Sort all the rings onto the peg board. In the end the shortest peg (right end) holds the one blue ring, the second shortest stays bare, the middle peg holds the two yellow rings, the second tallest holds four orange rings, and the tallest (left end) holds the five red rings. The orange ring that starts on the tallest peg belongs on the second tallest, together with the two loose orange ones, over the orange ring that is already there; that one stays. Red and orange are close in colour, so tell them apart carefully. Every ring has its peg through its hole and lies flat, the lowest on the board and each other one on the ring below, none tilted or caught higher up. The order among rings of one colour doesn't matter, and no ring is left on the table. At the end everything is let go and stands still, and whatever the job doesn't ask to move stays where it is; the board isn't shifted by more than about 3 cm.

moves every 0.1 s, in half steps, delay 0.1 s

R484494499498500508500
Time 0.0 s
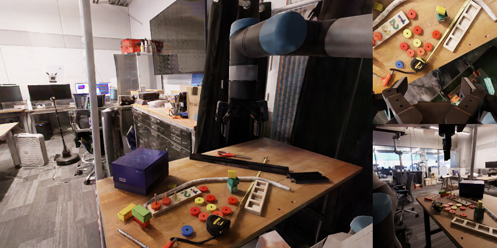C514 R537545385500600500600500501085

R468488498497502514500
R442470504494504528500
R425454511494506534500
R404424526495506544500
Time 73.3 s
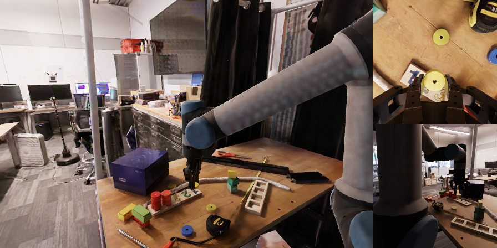C514 R500597408500600500475500403033

R441490506500410500490
R440500504500412500490
R440504504500414500490
R452512503500424500490
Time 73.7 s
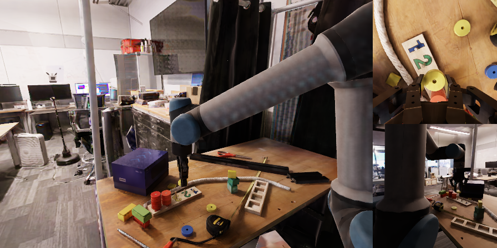C514 R491596408500600500524500403033

R462518504500432500490
R480522501500460500490
R490522501500482500490
R498518500
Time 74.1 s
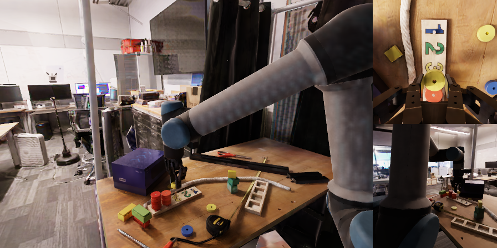C514 R485600409500600500557500418033

R498518500
R500512500
R500508500
hold
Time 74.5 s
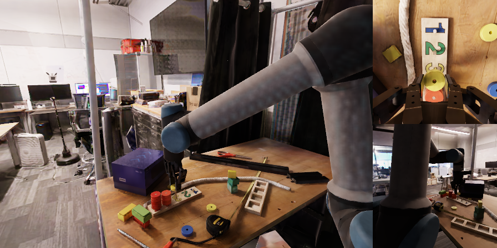C514 R485601409500600500557500418033

hold
R500510500
R502516500
R502516500
R502512500
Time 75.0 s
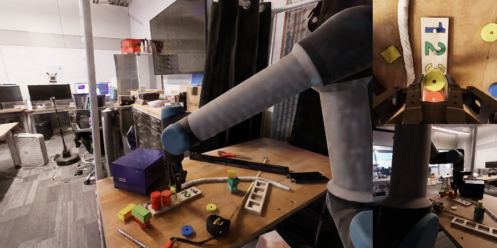C514 R485603409500600500557500418033

R500510500
R500512500
R502512500
R502510500
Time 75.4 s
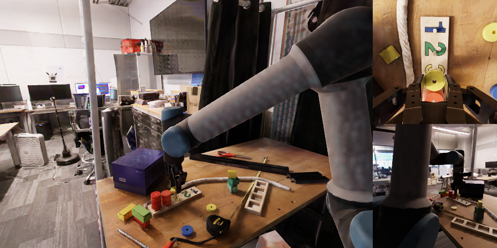C514 R485605409500600500557500418033

R502510500
R500508500
R500508500
R502504500
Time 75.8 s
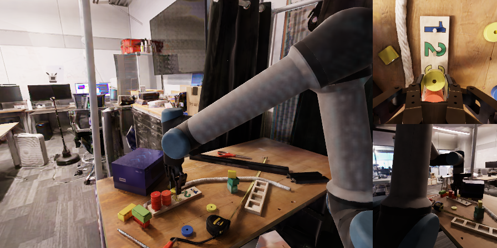C514 R485605409500600500557500418033

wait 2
R500524500
R500546500
R500544500
R502526500
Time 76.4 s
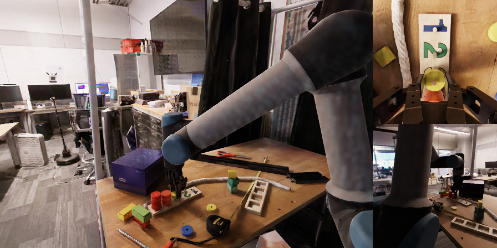C514 R485611409500600500557500418033

R502508500500500500514
R502506500500500500514
R500502500500500500514
R500502500500500500510
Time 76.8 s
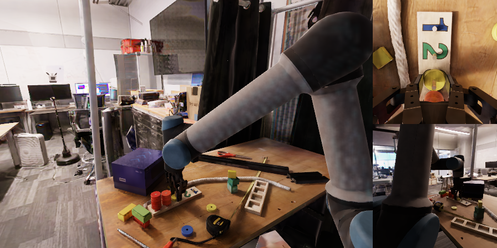C514 R485612409500600500557500418046

hold
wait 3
R502474500
R502446500
R539428486
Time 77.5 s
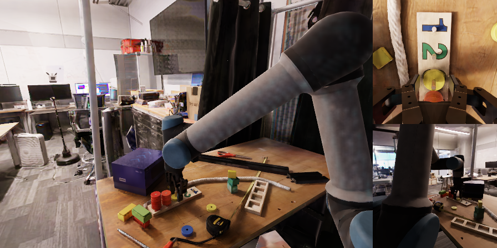C514 R485609409501600500557500418047

R574428475
R619450457500502502500
R633472452
R627508454500504500500
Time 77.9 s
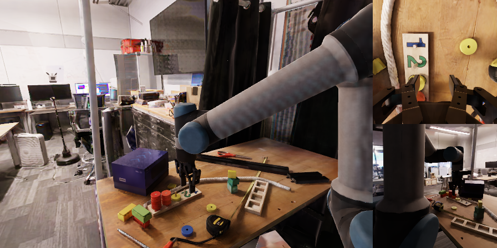C514 R500601404500600500556500417047

R607528463
R563542480
R533542490
R504524500
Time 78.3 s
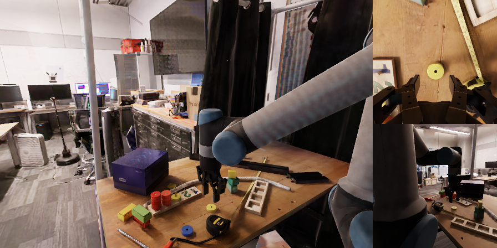C514 R517607398501600500555499417047

R502510500
hold
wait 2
R500512500
R502526498
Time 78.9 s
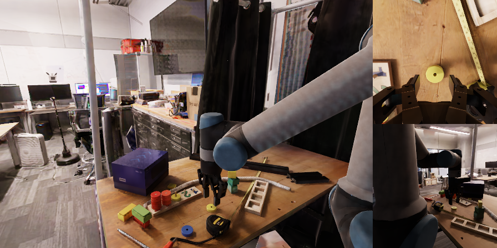C514 R517609397500600500555500417047

R502536498
R502538498
R500528500
R500520500
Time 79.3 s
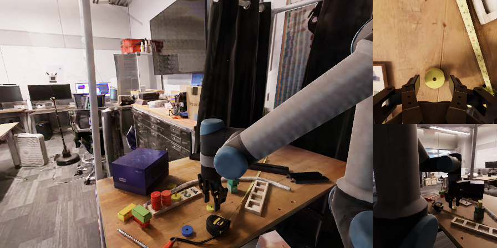C514 R518615397500600500555500417047

R500506500500500500460
R500502498500500500460
R502498498500500500460
R502498500500500500467
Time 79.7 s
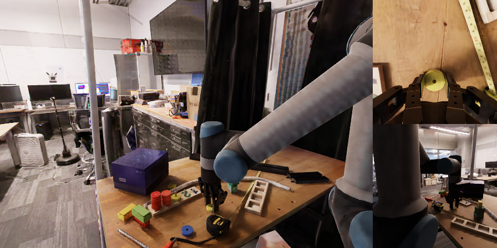C514 R518616397500600500555500417032

R502498500500500500468
R500498500500500500468
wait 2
R496472500
R494446502
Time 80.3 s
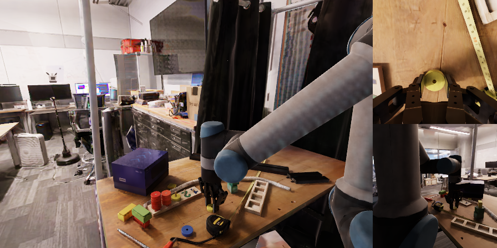C514 R518615397501600500555499417032

R465408512
R440392522
R395414538
R373450544
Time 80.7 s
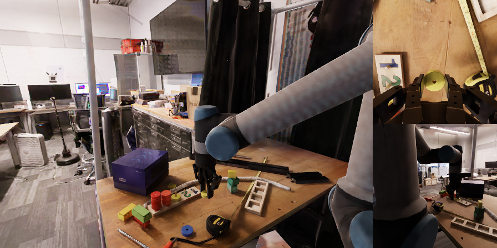C514 R509598401500600500555500417032

R369488546500498500490
R383498541
R420512529
R447518519
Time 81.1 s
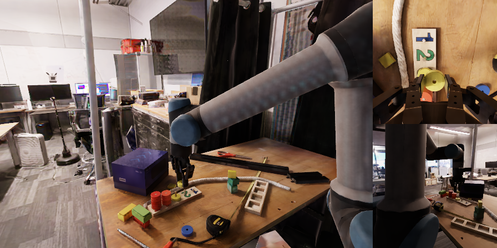C514 R487597408500600500556500417032

R480524507
R488522503
R496520500
R498518500
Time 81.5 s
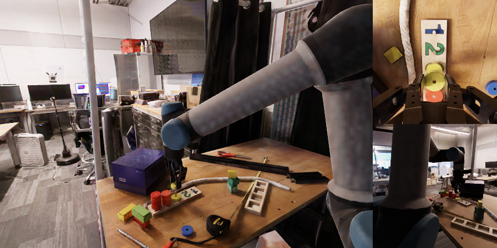C514 R485600409500600500556500417032

R500514498
R498508500
R498506500
R498504500
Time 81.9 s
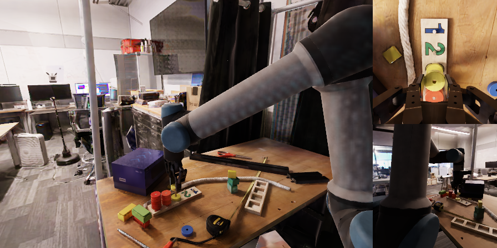C514 R485602409500600500556500417032

R500504500
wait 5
R500508500
R502514500
R502514498
R502510498
R500508500
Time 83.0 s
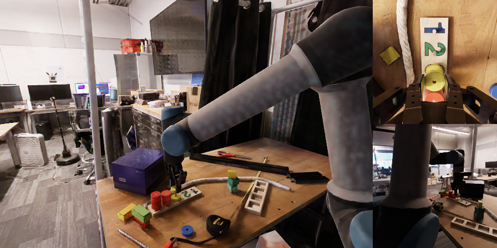C514 R485604409500600500556500417032

R500510500
R500508500
R502508500
R502506500
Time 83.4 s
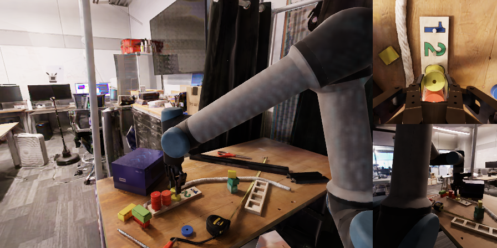C514 R485605409500600500556500417032

R502508500
R502504500
hold
hold
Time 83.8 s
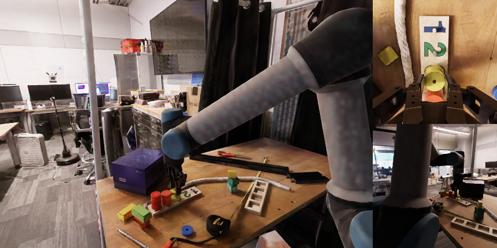C514 R485606409500600500556500417032

hold
R500512500
R500524500
R500526500
R502518500
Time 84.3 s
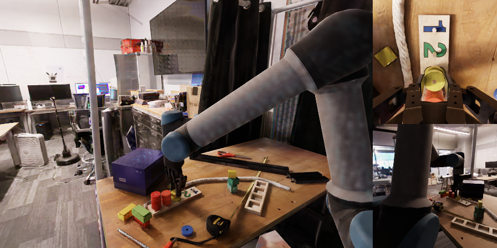C514 R485609409500600500556500417032

R500508500500498500518
R500504500500498500518
R500502500500498500518
R500502500500500500512
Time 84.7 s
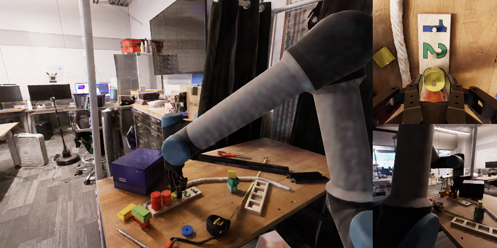C514 R485610409501600500556500417049

hold
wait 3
R500478498
R500456496
R508440472500490502500
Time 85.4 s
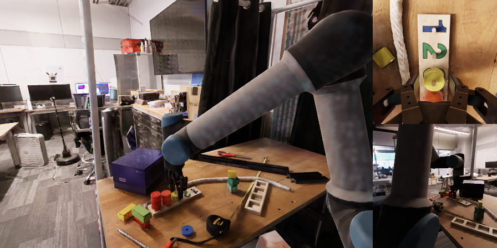C514 R485607409501600500557499417050

R513438449500484502500
R524458409500476502500
R529478386500474500500
R536498370500472500500
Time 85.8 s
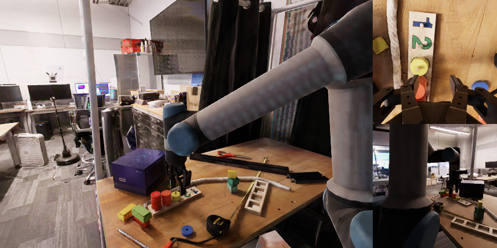C514 R489600395501600500566499425050

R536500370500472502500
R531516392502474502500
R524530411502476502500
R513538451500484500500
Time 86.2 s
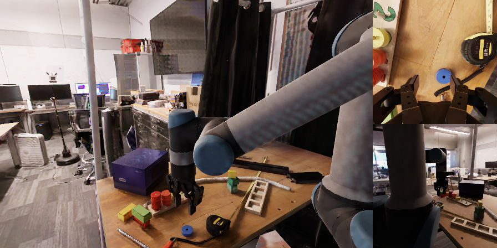C514 R495604375501600500578500437050

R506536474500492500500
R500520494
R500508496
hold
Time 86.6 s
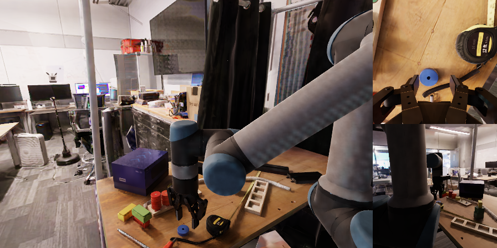C514 R496608372501600500580500440050

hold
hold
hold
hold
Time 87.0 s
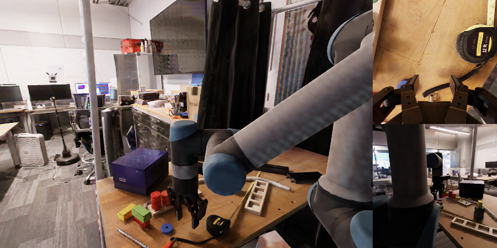C514 R496608371501600500580500440050

hold
R496484502500508500500
R492470501500518500500
R480464505500544502500
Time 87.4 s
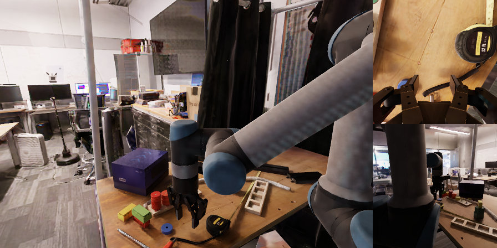C514 R495606372501600500577499437050

R470468506500564502500
R457478507500584502500
R453486507500590500500
R451498507500592500500
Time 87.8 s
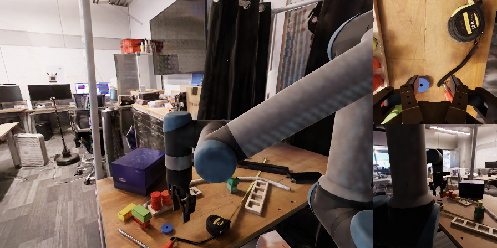C514 R489602373500600500540500408050

R453504507500592500500
R457516507500586500500
R459524507500580500500
R472530504500552500500
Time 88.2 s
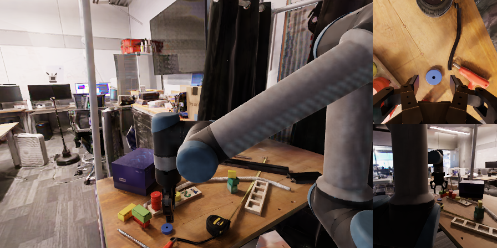C514 R482604374500600500486500401050

R482532503500530500500
R492522501500510502500
R496512502
hold
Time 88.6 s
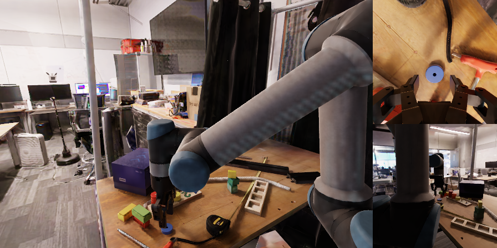C514 R480608374500600500473500404050

hold
hold
R500514500
R500528500
R500538500
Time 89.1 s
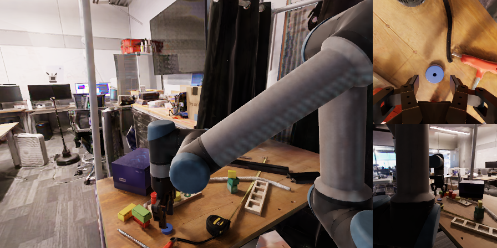C514 R480610374500600500473500404050

R500540500
R500530498
R502522498
R502508500500500498460
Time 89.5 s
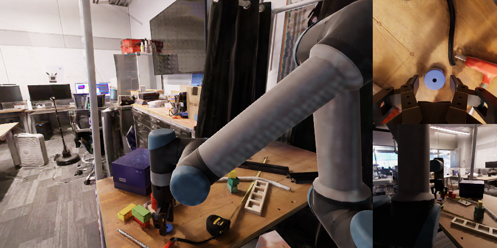C514 R479615374499600500473500404050

R502502500500500498460
R500500500500500498460
R500500500500500500466
R498500500500500500467
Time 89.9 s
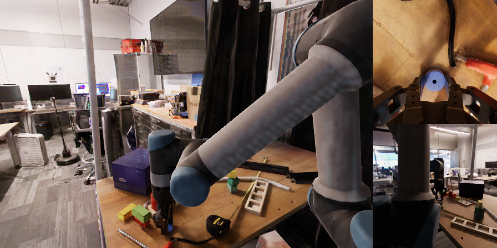C514 R480615374500600500473500404033

R500500500500500500467
R500478500500500500467
R500454502
R507422516500492500490
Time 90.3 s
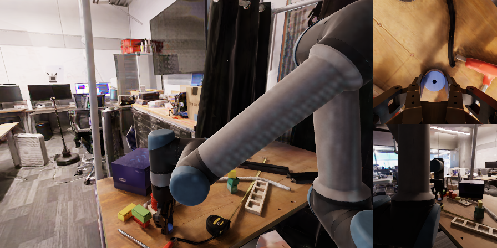C514 R480612374501600500473500404033

R512406531500484502490
R528430566500468502490
R538464591500458502490
R553494616500448500490
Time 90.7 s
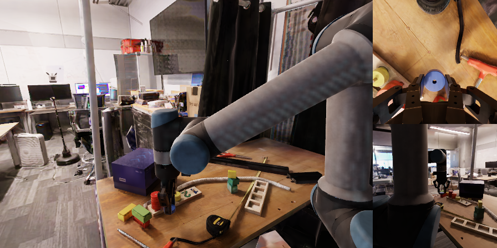C514 R485601384500600500489500401033

R556496624500446500490
R560498628500444500490
R558498628500444500490
R551502613500444500490
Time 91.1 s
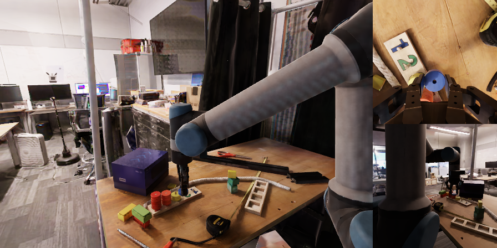C514 R495600406500600500524500403033

R544504599500446500490
R530512566500452500490
R519516543500458500490
R507520518500476500490
